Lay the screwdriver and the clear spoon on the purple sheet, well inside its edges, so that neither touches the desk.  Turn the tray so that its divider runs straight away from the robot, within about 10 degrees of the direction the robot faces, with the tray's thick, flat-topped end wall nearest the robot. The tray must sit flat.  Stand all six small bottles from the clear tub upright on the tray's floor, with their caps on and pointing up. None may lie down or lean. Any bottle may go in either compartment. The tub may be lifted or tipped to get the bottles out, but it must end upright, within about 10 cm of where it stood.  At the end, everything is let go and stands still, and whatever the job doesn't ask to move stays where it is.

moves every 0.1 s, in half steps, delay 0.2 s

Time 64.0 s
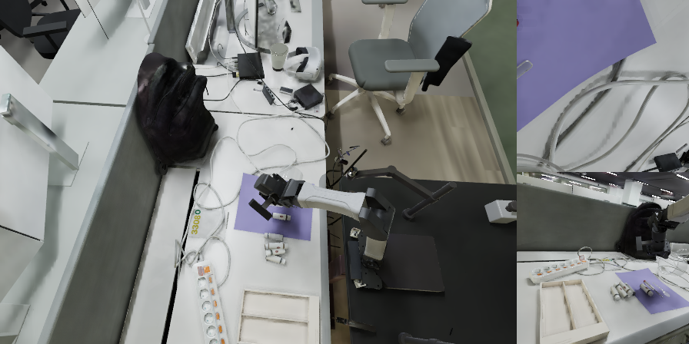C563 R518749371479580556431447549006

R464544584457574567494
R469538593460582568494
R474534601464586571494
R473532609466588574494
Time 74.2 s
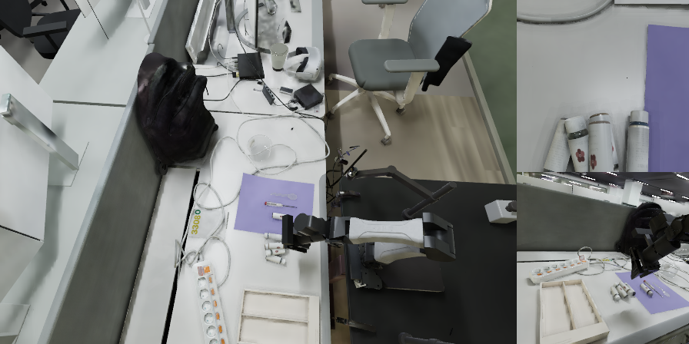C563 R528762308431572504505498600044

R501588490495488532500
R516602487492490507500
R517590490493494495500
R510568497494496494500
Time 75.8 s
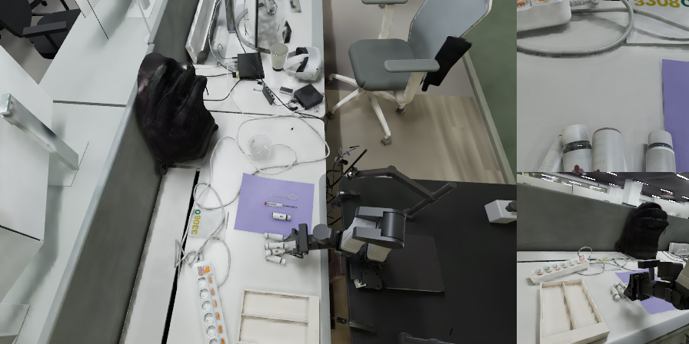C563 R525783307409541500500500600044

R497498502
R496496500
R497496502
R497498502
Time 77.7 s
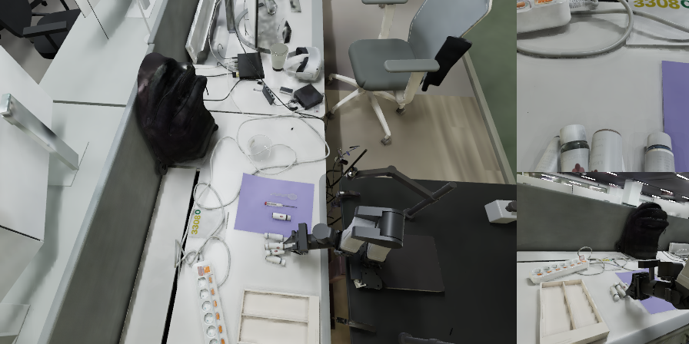C563 R525783307409540499499500600020

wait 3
R500494500
R500490500
R499466498
R499446498500500500490
R491422489491500496490
R475402484483502498490
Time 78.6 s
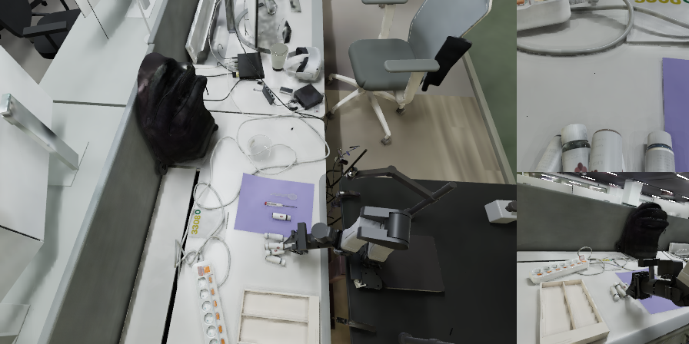C563 R526782307410544499499502600020

R453394464463508491490
R443404443445512480490
R441424423431518467490
R440436412422526459490
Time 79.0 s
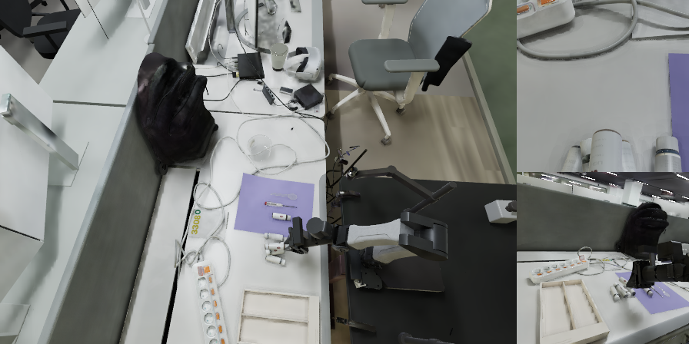C563 R524772304417556494503514599020

R440454405421532448490
R444462403421538441490
R444466403427544435490
R441466402433548432490
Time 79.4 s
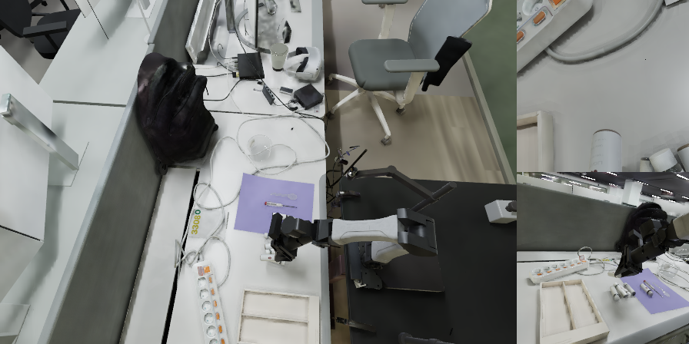C563 R516764292435573480524545586020

R439474403441554430490
R441478402446556427490
R443486401455560422490
R441490402462562420490
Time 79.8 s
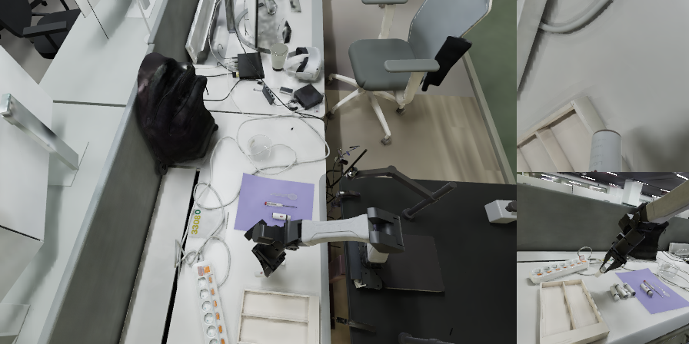C563 R509762279459586468558551564020

R444498408472560422490
R446504416480558427490
R457520435485548444490
R466534450491538459490
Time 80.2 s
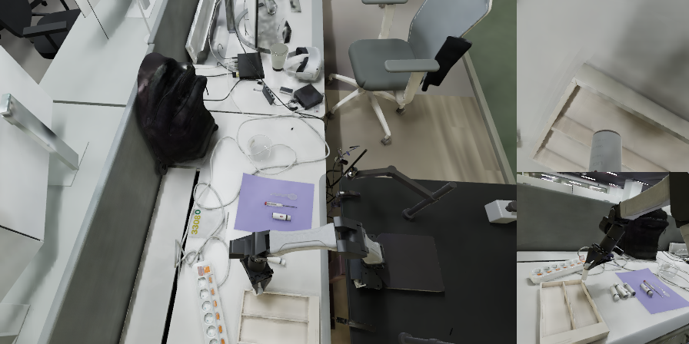C563 R500762264494591459593520531020

R483544469494524473490
R492550482496514484490
R498544488495508491490
R501538490497504495490
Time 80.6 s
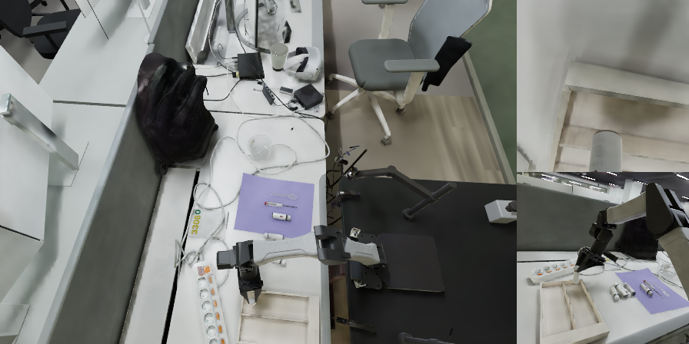C563 R495768258505590456599502514020

R511536491497502490490
R517540493498500488490
R518536495498500488490
R515530494500500491490
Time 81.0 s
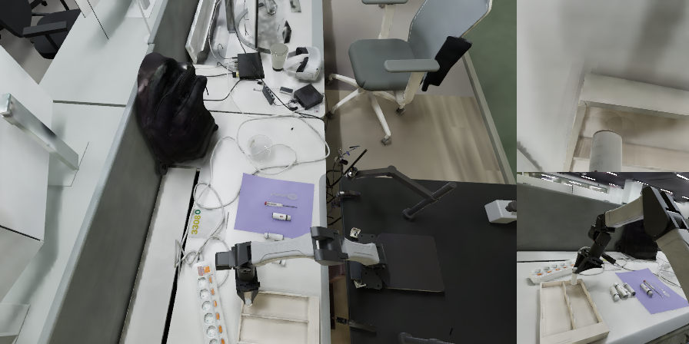C563 R492771257502589455599503511020

R515520494499500494490
R515518494499500494490
R519518494498500492490
R519516494498500492490
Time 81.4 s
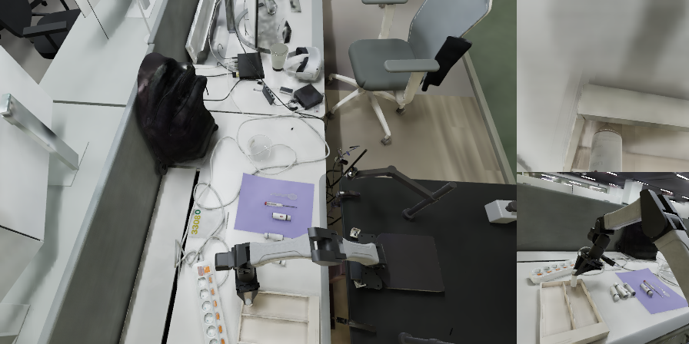C563 R492773257503589455599503511020

R515512494498500492490
R509504495
R504504495
R505504497
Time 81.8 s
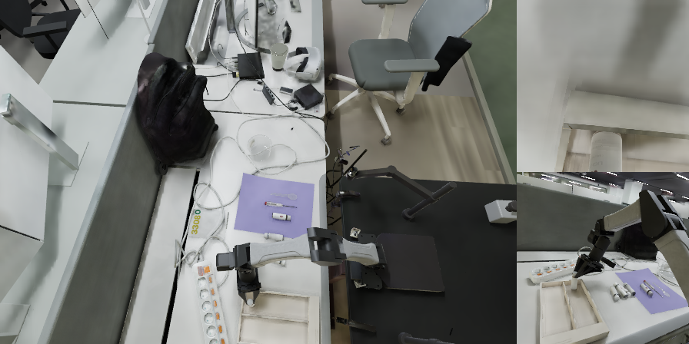C563 R494775257505589455599500511020

R505504497
R503504498
R503504501
hold
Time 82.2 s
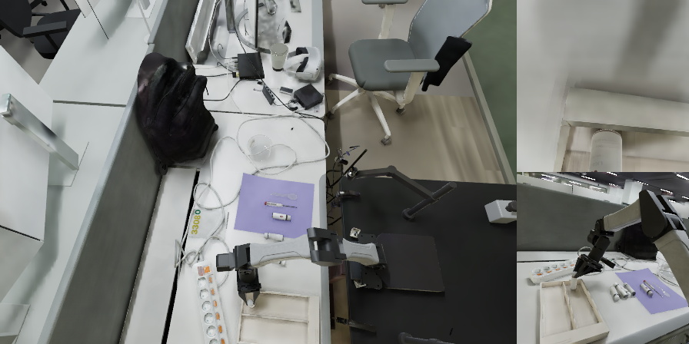C563 R494775257505589454599500511020

R501506502
R501508502
R501510502
R503512501
R503512501
R504512503
R504512503
R504512503
R502512503
R502512503
R502512503
R502512503
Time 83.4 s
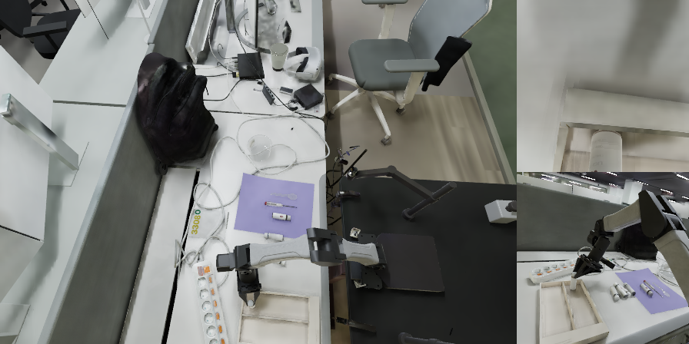C563 R494775256506588453599500511020

R502510503503500498533
R502512503503500498533
R502510503504500500529
R497498502502500503508
R491484500501500506500
R491480500499500507500
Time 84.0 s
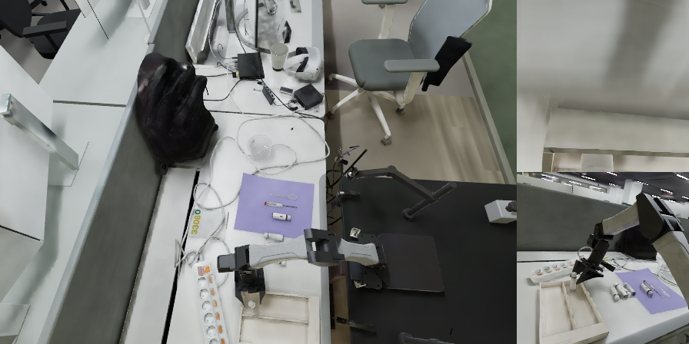C563 R496779257509588454599496511053

R491480500
R493480499
R491480505
R491480509
R490476528
R489472545
R484450562499498507500
R476430575500498512500
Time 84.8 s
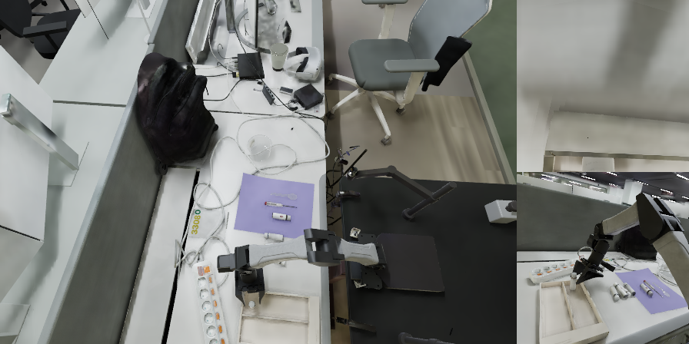C563 R495779257508589454599496511052

R480422584500492530487
R497426589503484542487
R526442604507470562500
R547458618513460582500
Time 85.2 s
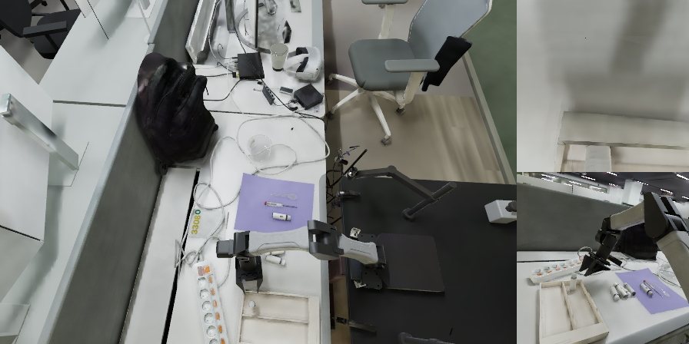C563 R494772267506589454599499511038

R567480630525452587500
R581494633536450585500
R584506630549448580500
R583510625559448577500
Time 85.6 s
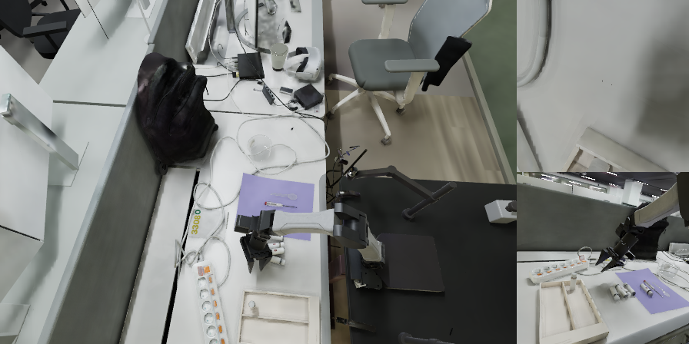C563 R499766286472587460588540526039

R581514624569448571500
R581518624578452566500
R578524624588456559500
R579528621593460551500
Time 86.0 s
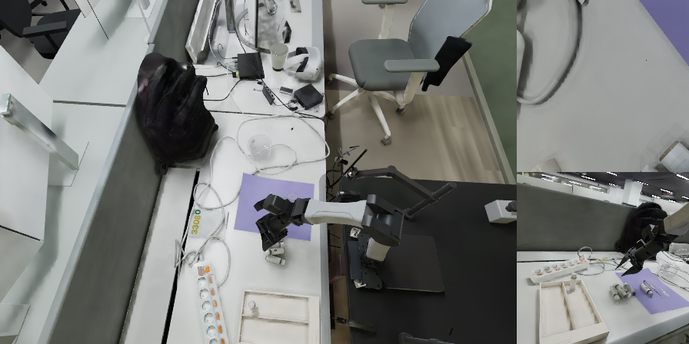C563 R509767306441577476556560557039

R580532618599466541500
R580536616602470535500
R570540596589476524500
R561546576577480515500
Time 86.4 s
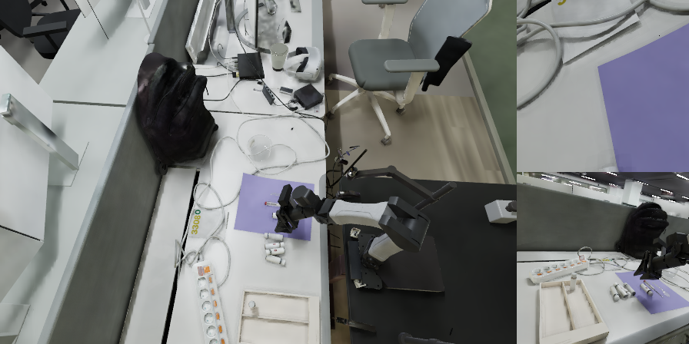C563 R519770326420560500528538588039

R539540542550484504500
R531544515527486494500
R521534500510490492500
R514520501504494495500
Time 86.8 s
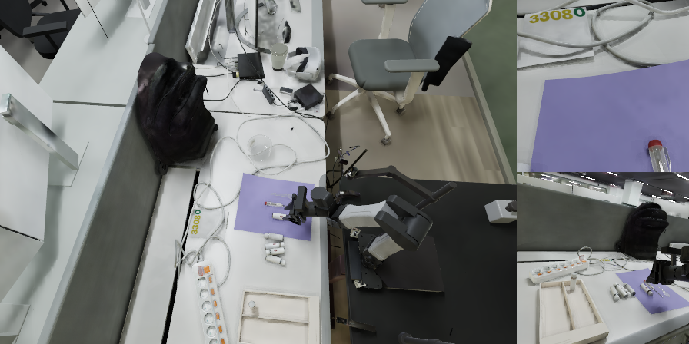C563 R526774338413546515519505598039

R512514500503496496500
R512514500
R512514500
R511514499
